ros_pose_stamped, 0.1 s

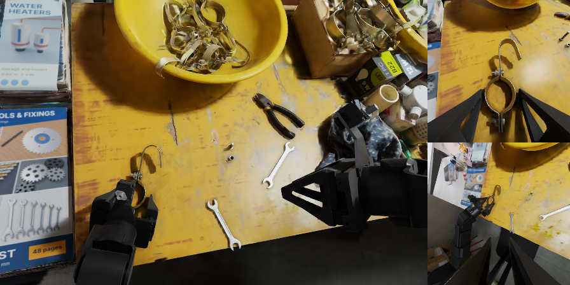R 467 -73 237, 26 55 -79, 25 -83 -50, 30. L 535 153 13, 72 -27 -63, -35 -94 0, 65. Camera 423 126 604, 32 -25 -92, -20 -96 19
right_pose: {position: {x: 0.4671, y: -0.0730, z: 0.2366}, orientation: {x: -0.943, y: -0.084, z: -0.165, w: 0.278}}
right_gripper: {position: 0.0297}
left_pose: {position: {x: 0.5354, y: 0.1526, z: 0.0127}, orientation: {x: 0.890, y: -0.160, z: 0.421, w: 0.077}}
left_gripper: {position: 0.0652}

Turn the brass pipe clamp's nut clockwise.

right_pose: {position: {x: 0.4671, y: -0.0730, z: 0.2367}, orientation: {x: -0.943, y: -0.084, z: -0.166, w: 0.277}}
right_gripper: {position: 0.0301}
left_pose: {position: {x: 0.5312, y: 0.1552, z: 0.0194}, orientation: {x: 0.890, y: -0.161, z: 0.421, w: 0.077}}
left_gripper: {position: 0.0760}
